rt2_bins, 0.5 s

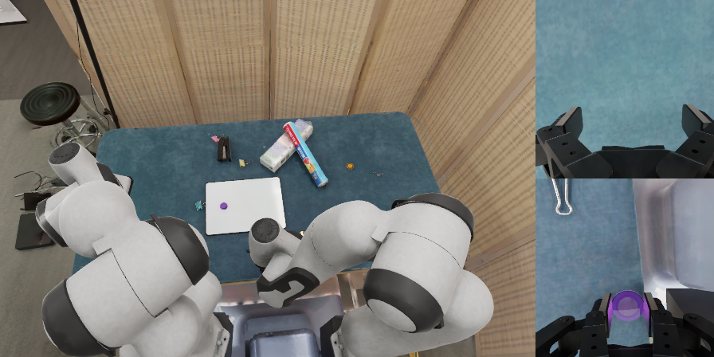R 203 51 54, 0 0 -100, -100 -2 0, 27. L 319 507 198, 0 -1 -100, -100 1 0, 85. Camera -97 45 1128, 51 0 -86, 2 -100 1

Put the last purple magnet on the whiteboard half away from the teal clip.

0 148 129 143 128 128 128 255 128 128 128 128 128 128 0
